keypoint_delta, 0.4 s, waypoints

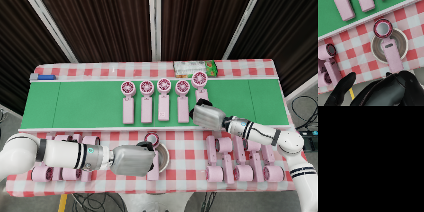R 172 751 286, 13 90 41, -99 11 6, 46, tips -30 95 116, -47 132 135, -42 84 79, -49 82 58, -69 84 49. L -67 643 97, -10 98 19, 94 16 -32, 46, tips 17 93 119, 37 129 140, 40 86 94, 46 86 65, 62 90 52. Camera 889, 0 93 37, 100 0 0

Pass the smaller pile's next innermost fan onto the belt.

R513533514469513482511502488t500500500i500500500 L500500500505501498494499502t500501499i500499500
